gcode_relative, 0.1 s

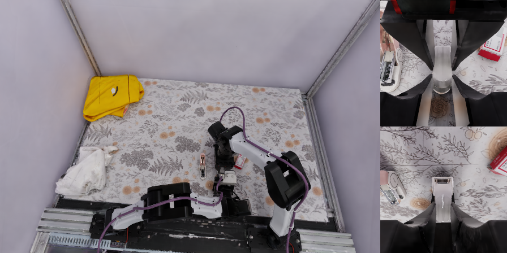R 256 -100 48, 4 0 -100, 6 -100 0, 22. L 233 -100 24, 97 5 -22, 5 -100 0, 27. Camera -106 25 987, 52 3 -86, 8 -100 2

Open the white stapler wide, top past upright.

T1 G91 G1 X3.4 Y0.5 Z1.9 A-0.3 B3.2 C0.1 S15.8
T2 G91 G1 X0.5 Y0.1 Z0.6 A-0.1 B0.0 C-0.1 S15.2
